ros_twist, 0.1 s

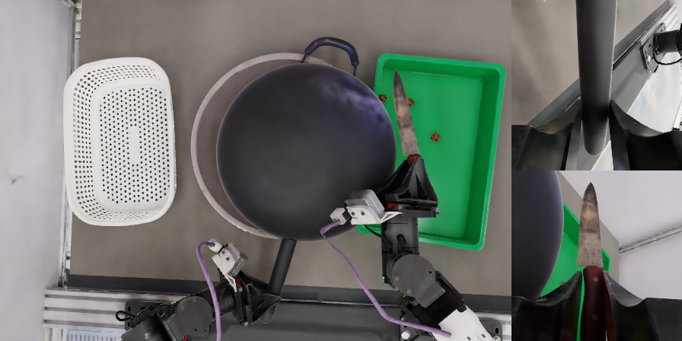R 342 -180 182, 99 1 -11, 10 -59 80, 23. L 91 64 85, 30 -82 -48, -38 -56 73, 28. Camera 301 3 857, 4 12 -99, 2 -99 -12

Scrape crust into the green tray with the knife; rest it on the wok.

right_twist: {linear: {x: -0.020, y: 0.181, z: 0.240}, angular: {x: -0.63, y: -0.14, z: -0.02}}
right_gripper: {position: 0.012}
left_twist: {linear: {x: 0.000, y: 0.000, z: 0.000}, angular: {x: 0.00, y: 0.00, z: 0.00}}
left_gripper: {position: 0.000}
